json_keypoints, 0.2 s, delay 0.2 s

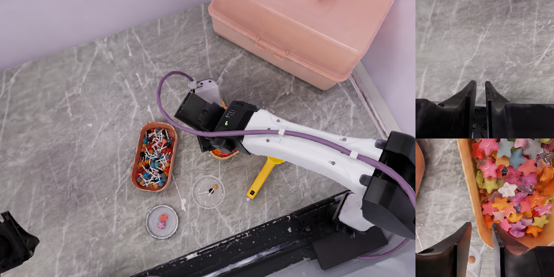R 300 -61 72, 36 8 -93, 0 -100 -8, 25. L 209 383 153, 37 2 -93, 6 -100 0, 13. Camera 146 -8 752, 23 -7 -97, -35 -94 -1
{"right": {"points": [256.3, -70.2, 183.2, 300.2, -38.3, 73.8, 300.0, -83.5, 70.0]}, "left": {"points": [164.3, 379.9, 264.8, 209.8, 366.4, 153.3, 208.0, 399.2, 153.4]}}

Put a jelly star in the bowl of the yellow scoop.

{"right": {"points": [265.5, -86.4, 184.9, 313.8, -48.8, 79.3, 314.5, -93.1, 73.3]}, "left": {"points": [164.5, 379.7, 264.9, 209.9, 366.6, 153.5, 208.1, 398.6, 153.6]}}
